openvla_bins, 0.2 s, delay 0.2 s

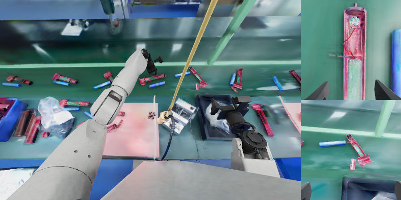R 355 1 513, 5 -71 71, 99 -5 -11, 89. L 31 -233 869, 40 31 87, 29 85 -43, 49. Base. Head 0 62. Camera 748, 0 -46 -89

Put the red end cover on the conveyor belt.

128 128 128 128 128 128 253 117 144 113 128 128 129 141 128 128 128 128 128
